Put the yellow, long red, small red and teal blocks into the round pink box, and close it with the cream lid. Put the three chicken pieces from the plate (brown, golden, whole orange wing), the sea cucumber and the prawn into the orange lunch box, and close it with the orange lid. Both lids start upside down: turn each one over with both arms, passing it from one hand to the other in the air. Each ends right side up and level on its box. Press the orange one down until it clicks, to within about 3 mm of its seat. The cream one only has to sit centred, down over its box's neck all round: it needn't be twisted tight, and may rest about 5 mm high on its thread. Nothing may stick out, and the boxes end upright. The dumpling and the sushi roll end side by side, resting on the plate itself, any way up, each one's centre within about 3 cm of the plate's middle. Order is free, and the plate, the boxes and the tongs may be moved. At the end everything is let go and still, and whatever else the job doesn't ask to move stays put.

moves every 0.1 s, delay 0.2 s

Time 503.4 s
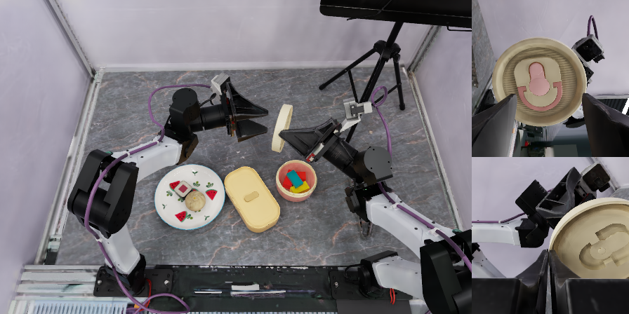C560 R523665365422472556525569568003 L515672379598499520499400500066

hold
hold
hold
hold
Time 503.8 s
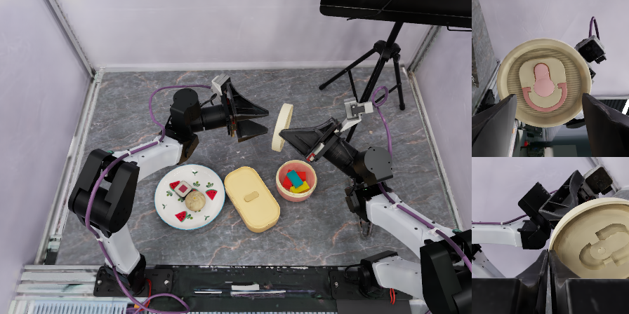C560 R523665365422471556524569569003 L516673379598500520500400501066

L503503496496501501500
L507506494491502502500
L507505494492502502500
L509504493492502502500
L509502495494501501500
L509501496494501501500
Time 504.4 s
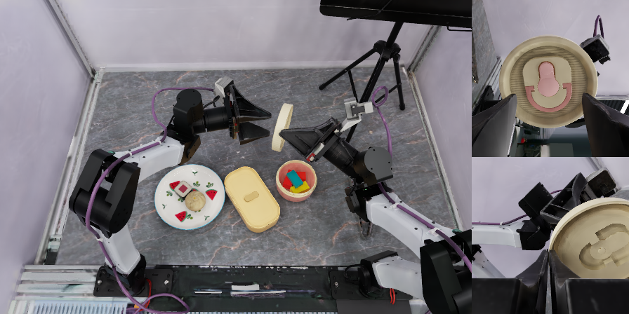C560 R523665365422471556524569569003 L517674378598502519502400504066

L509501496494501500500
L506501498495500500500
L506502498495500500500
L507501498496500500500
